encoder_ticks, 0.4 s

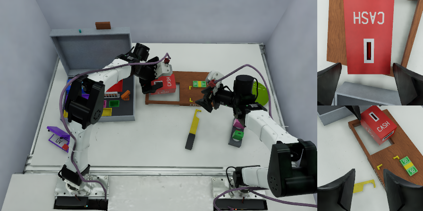R joints 6 73 38 4 -46 -30, 326 -161 177, 50 78 -37, 86 -51 10, 47. L joints -25 126 99 -32 25 53, 457 38 89, 23 -58 -78, -97 -14 -19, 88. Camera -166 6 976, 49 0 -87, 1 -100 0
2116,2884,2480,2097,1521,1706,47,1759,3484,3178,1680,2333,2650,88

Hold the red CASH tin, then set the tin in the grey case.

2016,3134,2762,1589,1344,1203,48,1759,3484,3179,1680,2333,2650,88
